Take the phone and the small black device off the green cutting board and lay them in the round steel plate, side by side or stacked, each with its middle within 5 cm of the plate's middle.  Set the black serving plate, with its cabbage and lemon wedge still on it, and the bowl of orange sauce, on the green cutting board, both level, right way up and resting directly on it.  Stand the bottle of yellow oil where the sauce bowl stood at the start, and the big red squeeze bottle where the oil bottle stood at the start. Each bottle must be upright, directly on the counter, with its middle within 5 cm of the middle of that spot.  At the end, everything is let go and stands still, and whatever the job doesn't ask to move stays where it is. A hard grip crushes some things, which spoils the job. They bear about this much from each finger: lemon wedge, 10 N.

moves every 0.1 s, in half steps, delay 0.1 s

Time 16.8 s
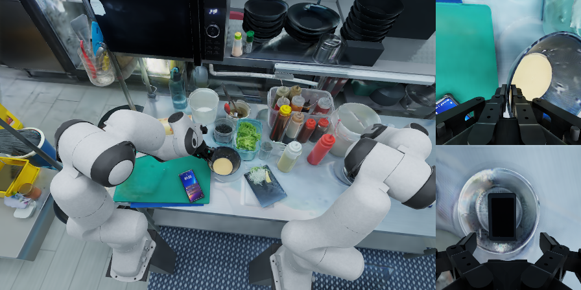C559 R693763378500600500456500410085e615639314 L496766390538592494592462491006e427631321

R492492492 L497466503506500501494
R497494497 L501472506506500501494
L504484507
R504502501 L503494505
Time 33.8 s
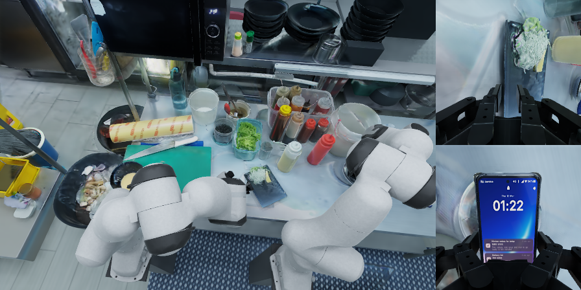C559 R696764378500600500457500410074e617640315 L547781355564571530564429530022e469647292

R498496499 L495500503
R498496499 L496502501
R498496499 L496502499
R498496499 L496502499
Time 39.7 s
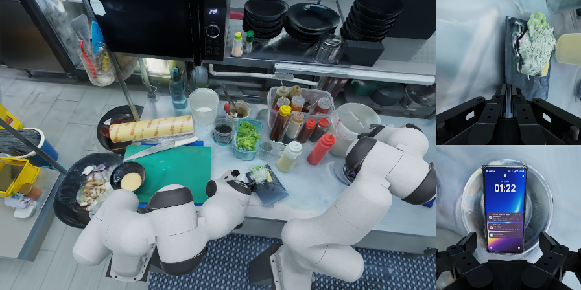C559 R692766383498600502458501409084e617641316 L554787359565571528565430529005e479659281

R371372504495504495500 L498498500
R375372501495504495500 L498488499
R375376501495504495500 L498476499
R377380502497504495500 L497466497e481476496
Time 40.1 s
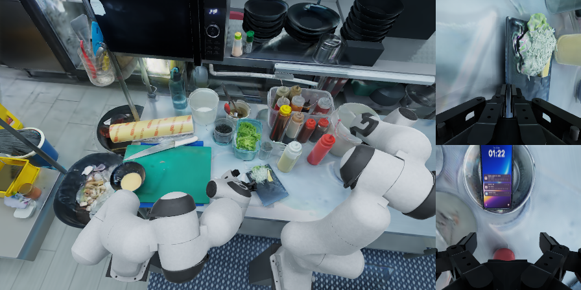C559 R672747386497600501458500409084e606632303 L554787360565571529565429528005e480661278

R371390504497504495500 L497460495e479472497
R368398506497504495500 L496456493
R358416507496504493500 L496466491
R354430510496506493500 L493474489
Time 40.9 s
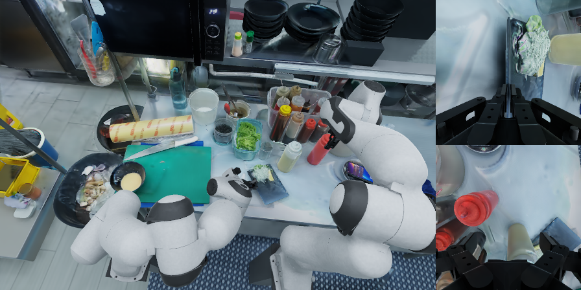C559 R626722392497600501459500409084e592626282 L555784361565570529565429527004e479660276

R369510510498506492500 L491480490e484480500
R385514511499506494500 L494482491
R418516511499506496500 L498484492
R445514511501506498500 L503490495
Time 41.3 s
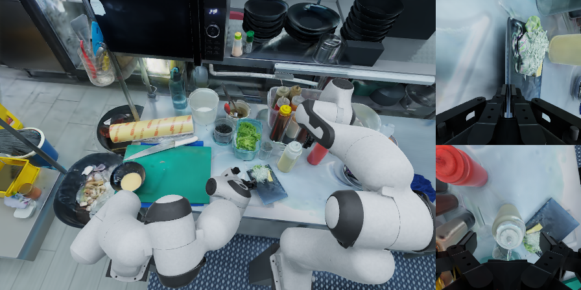C559 R604723393499600499459498409084e589625280 L554782360564571528566430527004e477659275

R474510512503508497500 L504494499
R491506512503508497500 L504498501
R498502511502508500500 L502502501
R501500512502508500500 L503504503
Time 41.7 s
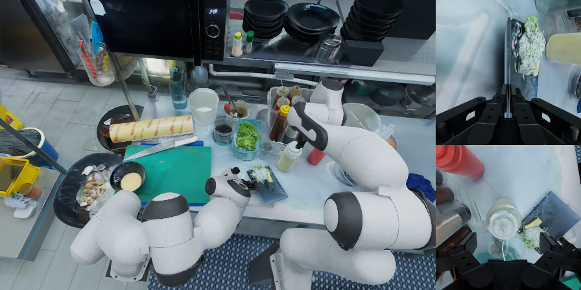C559 R598724393499600499460499409084e588625280 L554781359565571528565429528004e476657276

R501500512502508500500 L503504503
R501500512502508500500 L503504503
R502500510502506500500 L503504503
R502502508 L503504503
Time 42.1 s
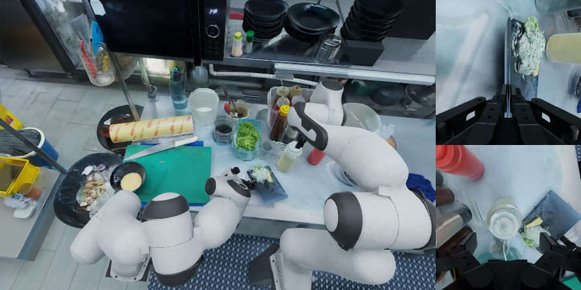C559 R598724393499600499457499409084e588625280 L554781359565571528565429528004e476657276

R502502508 L503504503
R501502506 L503504503
R501502504 L503504503
R503504503 L503504503
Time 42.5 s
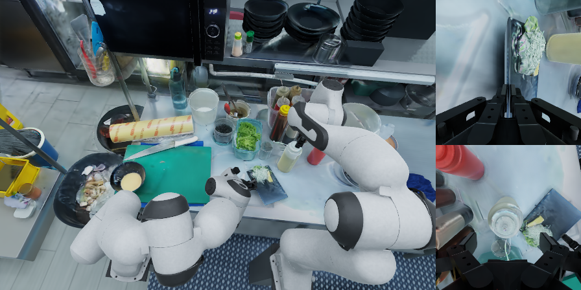C559 R598724394499600500456500410084e588625280 L554781359565571528565429528004e476657276

R503502503 L503504503
R503502503 L503504503
R503502503 L503504503
R503500503 L503504503
R503498503 L503504503
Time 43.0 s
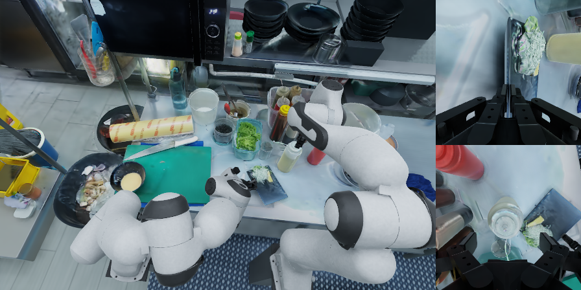C559 R598725394499600500456499410084e588625280 L554781359565571528565429528004e476657276

R503496503 L503504503
R502496501 L503502503
hold
hold
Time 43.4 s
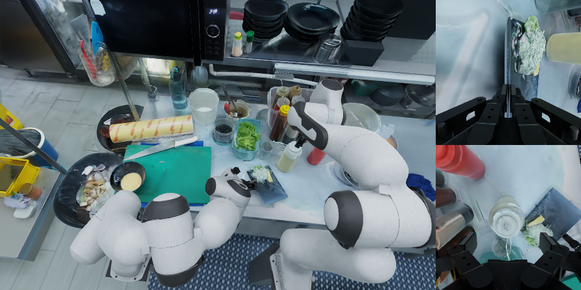C559 R598725394499600500456500410084e588625280 L554781359565571528565429528004e476658276

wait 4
L498508500
L498518500
L498526500
L500532498
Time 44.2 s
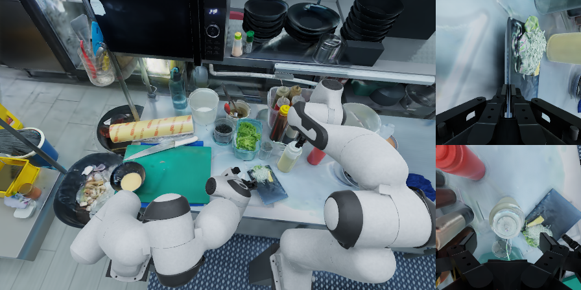C559 R599725394499600500456500410084e588625280 L554781360565571528565429527004e477658276

L500536498
L501538496
L501530496e515530484
L503520495e510524483
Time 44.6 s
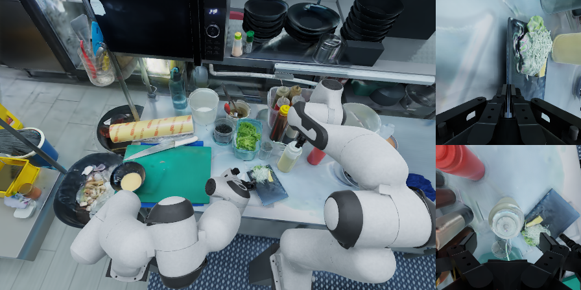C559 R599725394499600500456500410084e588625280 L554785360565571528566429527003e479661275

L503512495498496499519
L504506493498496499519
L504502493498496499519
L504500491498496499507
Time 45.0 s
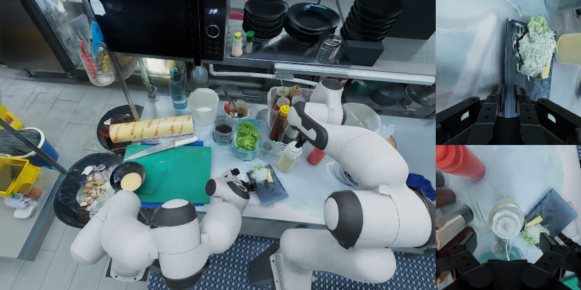C559 R599725394499600500456500410084e588625280 L554787361565571528566430526015e480663274

L500502492e500510482
L498502492e500510482
L495502497
L494502499
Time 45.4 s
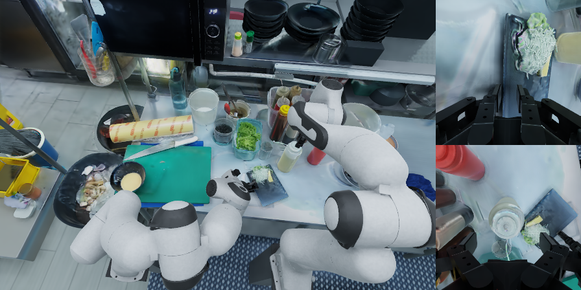C559 R599725394499600500456500410084e588625280 L555787360565571528565429528022e480664273

L494502501
L495500503
L496498501
L496498501
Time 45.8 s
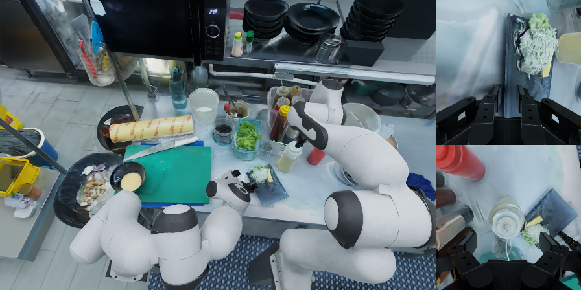C559 R599725394499600500456500410084e588625280 L554788360564571528565430528022e480665271

hold
L497498497
L497500497
L499498496
L499498496
L499498496
L501498496
L501500496500504498495
L503500497500506498495
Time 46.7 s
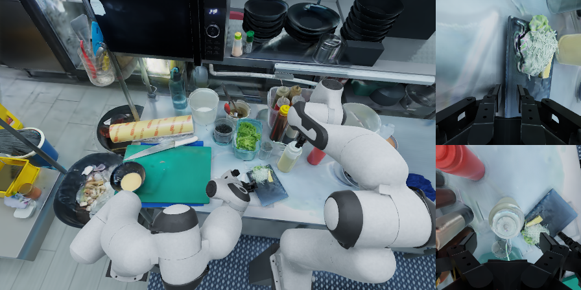C559 R599725394499600500456500410084e588625280 L554788360564571528565430528022e480665271

L502502500500510500490
L502504501500512500495
L501504504502512501495
L501506506502510501500
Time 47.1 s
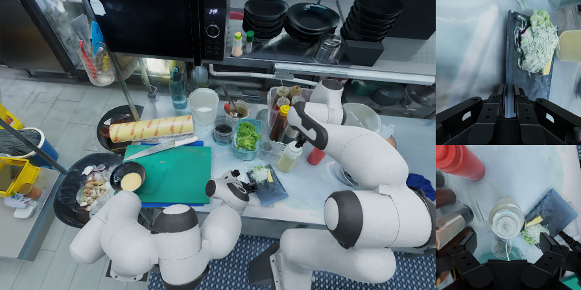C559 R599725394499600500456500410084e588625280 L555788359566570526565429527012e480665271

L500506508503508503500
L500506508503506503500
L500504510503506503500
L500504510503506503500
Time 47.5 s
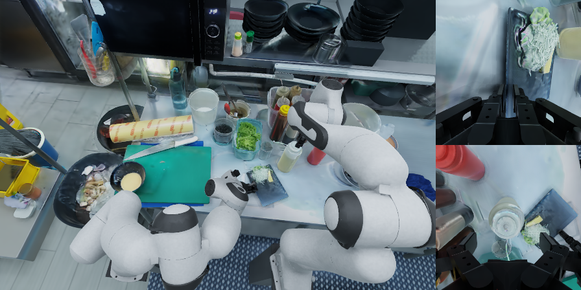C559 R599725394499600500456500410084e588625280 L555788359567570525565429527012e480665271

L500504510503506503500e506510501
L500504510503506503500e506510499
L500504510503504503488
L500506508502502501488
L499508504502500501490
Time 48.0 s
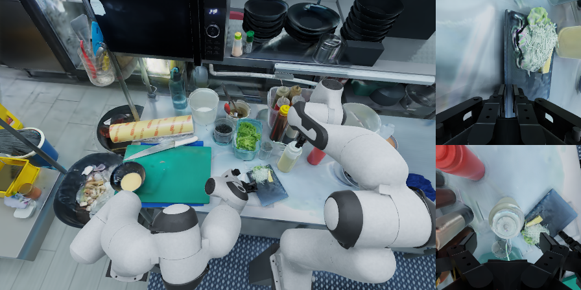C559 R599725394499600500456500410084e588625280 L555788359567571524566429525007e481665272

L501506504
L500506502
L500506502
L500496502
L500488502
L500478502
L502468501
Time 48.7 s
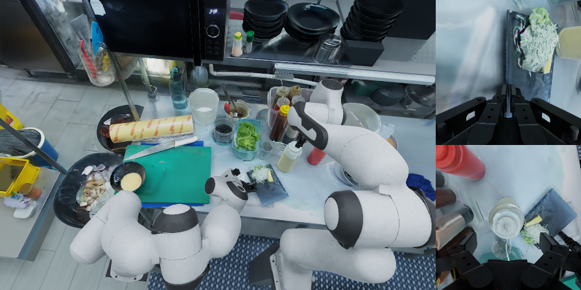C559 R599725394499600500456500410084e588625280 L555788360567571524566429524004e481666271

L502462500
L501456498
L503460493
L500466492
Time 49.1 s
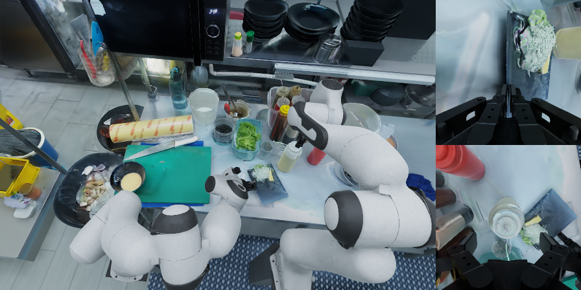C559 R599725394499600500456500410084e588625280 L555786361566571524567429522004e481665271

L500470490
L499472488496496499497
L499472488496496499497
L499472488496496499497
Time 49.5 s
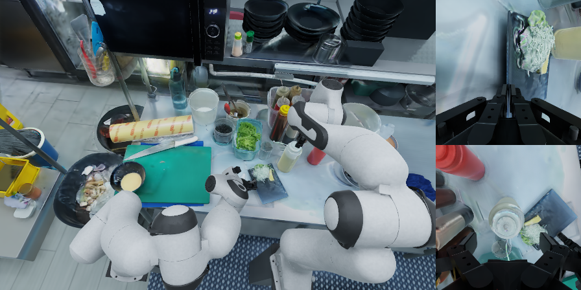C559 R599725394499600500456500410084e588625280 L555786361566571524568429521004e480665271

L499474488496496499497
L501478487
L500484490
L499492494
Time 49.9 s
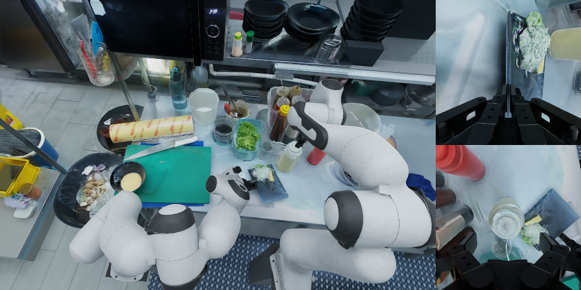C559 R599725394499600500456500410084e588625280 L555783360566571525567430523003e479663271

L497498497
hold
L500506502
L500506502
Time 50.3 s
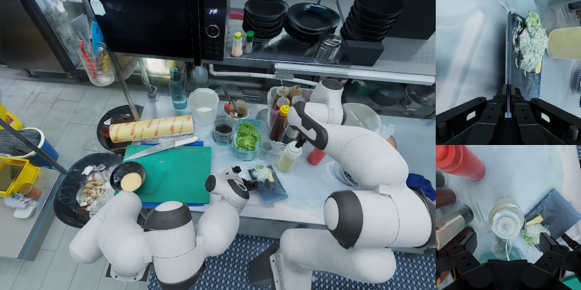C559 R599725394499600500456500410084e588625280 L555781360566571524567430525003e478661272

L500506502
L500506502
L500506502
L500506502
L500506502
L500506502
L500512502
L502520501
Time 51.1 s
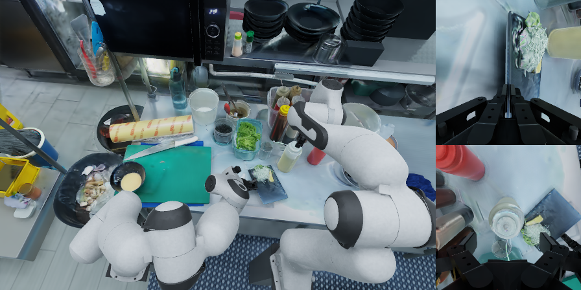C559 R599725394499600500456500410084e588625280 L555781360566571524567430524003e478661272

L502528501
L502534501
L503538503
L503538505
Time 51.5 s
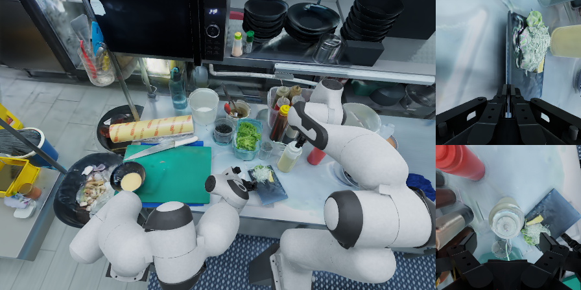C559 R599725394499600500456500410084e588625280 L554783359566572523567430524002e478662272

L506530507
L506524509
L509516510501498498520
L511512510501498498520
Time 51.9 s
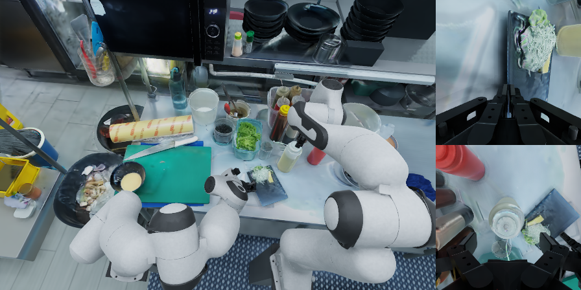C559 R599725394499600500456500410084e588625280 L554786359566572523568431524002e479663271

L511510510503496497519
L511510510503496497507
L513510511
L513510513
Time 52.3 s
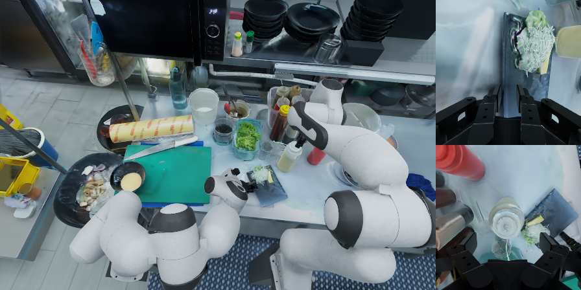C559 R599725394499600500456500410084e588625280 L554786359566571523567430524022e480664271

L514506515
L514504515
L513502513
L513500511
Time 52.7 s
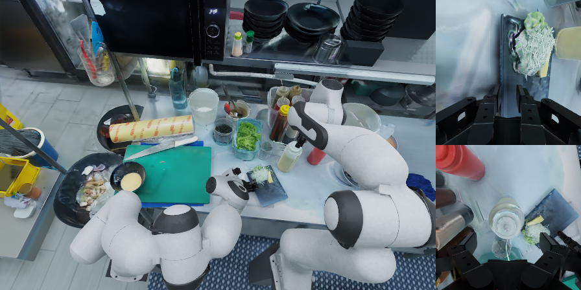C559 R599725394499600500456500410084e588625280 L556788361566571524567429523022e481666272

L510502508
L507502504
L507502503498500500494
L507502503498500500494
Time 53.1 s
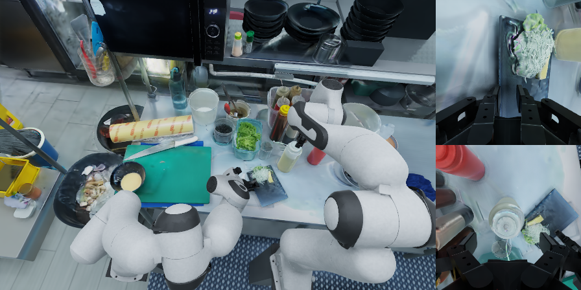C559 R599725394499600500456500410084e588625280 L556788362566571525567429523022e482667272

L507502503498500500495
L509500502e504512493
L509500502498500500494e504512491
L509502502498500500494
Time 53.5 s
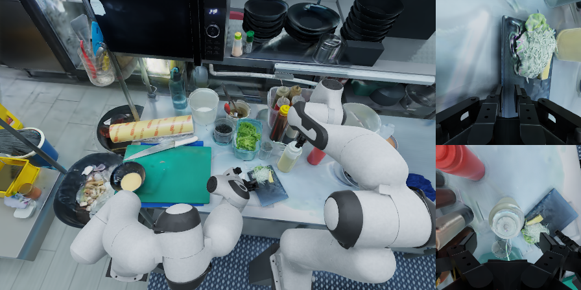C559 R599725394499600500456500410084e588625280 L556789362566571524567429523016e482667272

L509502502498498500495
L509500504
L509498502
L507498503
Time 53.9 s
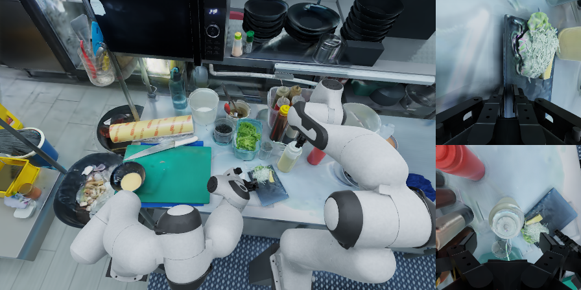C559 R599724394499600500456500410084e588625280 L557790362566571524567429523010e483669272

L507496503
L505496503
L504496501
L504496501
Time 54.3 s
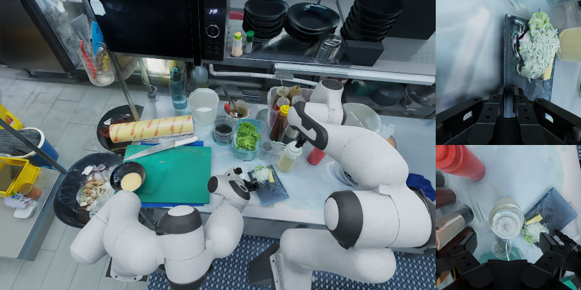C559 R599724394499600500456500410084e588625280 L557790362566571524567429524010e483669272

L502496501
L500496500
L498496500
L498496499
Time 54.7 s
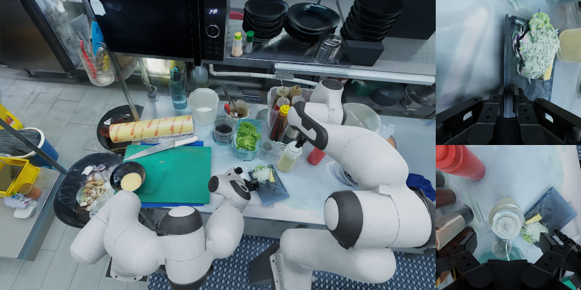C559 R599724394499600500456500410084e588625280 L558790362566571524567430525010e483670272

L498496499
L497498497
L498500499
L496500499
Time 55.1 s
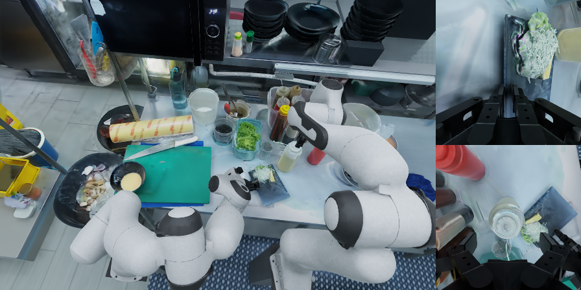C559 R599724394499600500456500410084e588625280 L558789362566571524567429524010e483670271

L496500499
L496500499
L496502499500500500490
L496502499500500500490
L496502499500500500491
L496502499500500500494
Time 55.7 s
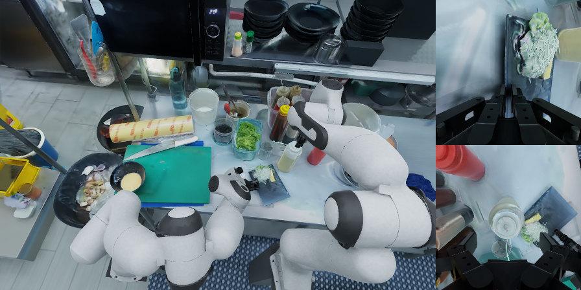C559 R599724394499600500456500410084e588625280 L558789362566571524567430524006e483670271

L496492499500500500494
L496484499500500500494
L498474499
L500464498
L501458498
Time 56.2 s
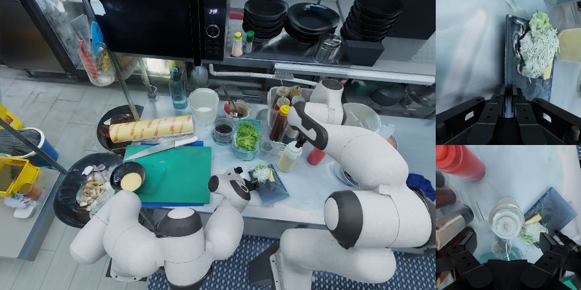C559 R599724394499600500456500410084e588625280 L557789362566571524567430524006e483670271

L503454497
L503460495
L503466493
L502470491497500495494
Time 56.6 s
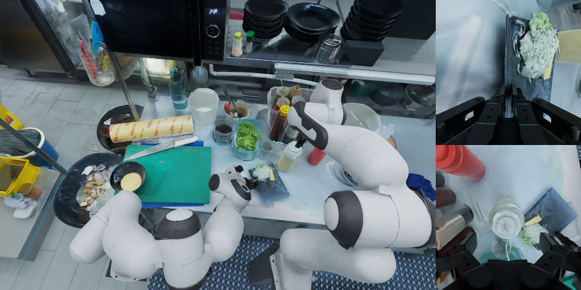C559 R599724394499600500456500410084e588625280 L557786363565572525568430523006e482669270

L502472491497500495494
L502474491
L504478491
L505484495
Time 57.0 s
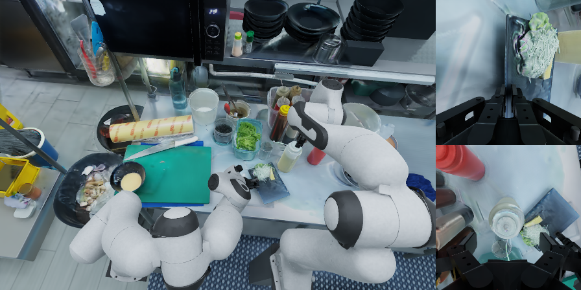C559 R599724394499600500456500410084e588625280 L557784363565571525567430524006e481667270

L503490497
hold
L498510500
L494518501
